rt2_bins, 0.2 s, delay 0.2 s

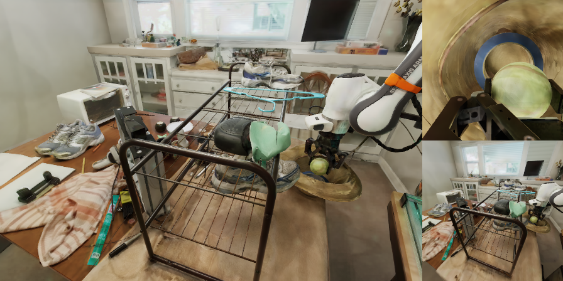R 357 -194 109, 0 0 -100, -93 35 0, 65. Camera 378 535 602, 46 -72 -52, -85 -53 -1

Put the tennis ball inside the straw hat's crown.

0 128 128 123 128 128 128 180
